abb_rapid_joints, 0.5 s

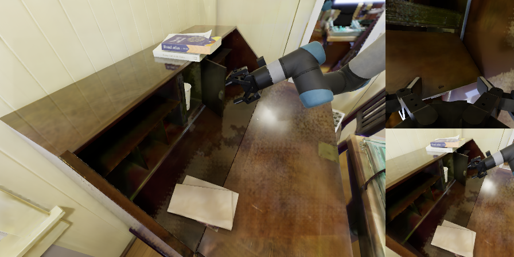R joints -223 -63 130 -192 -41 44, 602 -125 102, 80 28 -53, -50 -18 -85, 85. Camera 423 419 444, 42 -59 -69, -85 -52 -7
MoveAbsJ [-223.1,-63.5,129.7,-192.3,-41.2,44.0], vmax, fine, tool0;
g_MoveTo 84.7;

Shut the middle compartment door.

MoveAbsJ [-205.2,-57.0,120.8,-204.0,-61.8,68.7], vmax, fine, tool0;
g_MoveTo 84.8;
